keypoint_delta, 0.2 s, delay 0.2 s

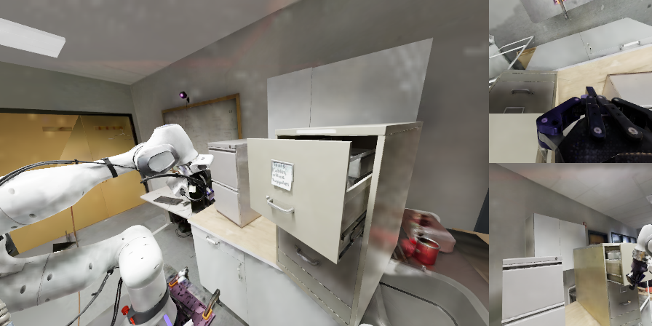R -156 294 576, 28 92 29, -62 -5 78, 0. Camera 781, -1 23 97, 100 5 0

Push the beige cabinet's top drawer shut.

R536447414563465503564467514
